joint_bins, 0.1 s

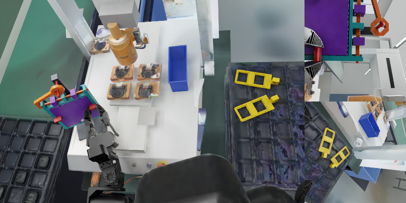R joints 35 -25 -77 -152 -28 70 69, 265 -439 223, 76 31 -57, 37 -93 0, 94. L joints 8 15 -15 -106 8 -11 21, 527 206 128, 98 4 19, 4 -100 2, 25. Camera -1 -9 967, 50 3 -86, -25 -95 -18

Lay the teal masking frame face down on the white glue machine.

128 128 128 128 128 128 128 255 130 129 128 127 128 126 129 0
